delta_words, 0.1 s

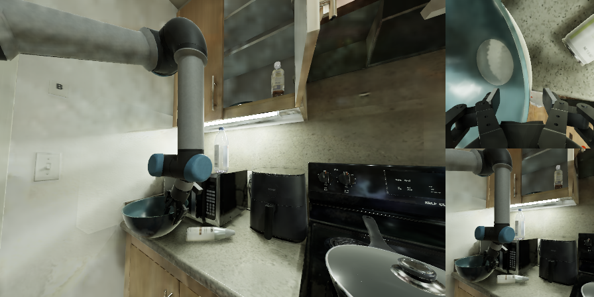R -222 262 620, -39 89 23, 73 45 -52, 56. Camera 370, 0 -6 100, 100 -1 0

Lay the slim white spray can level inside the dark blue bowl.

R right 9 up 22 near 6 close 1
